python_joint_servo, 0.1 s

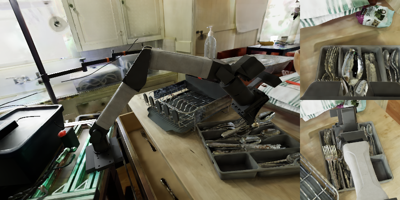R joints -25 132 117 -32 -2 -1, 530 -238 98, 63 -25 -74, -38 -93 0, 8. Camera 51 -532 444, 30 85 -43, 92 -38 -11
arm.servo_j([-0.430, 2.307, 2.038, -0.564, -0.032, -0.026])
arm.gripper.move(0.008)

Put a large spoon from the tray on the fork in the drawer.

arm.servo_j([-0.425, 2.267, 2.033, -0.574, -0.031, -0.023])
arm.gripper.move(0.000)
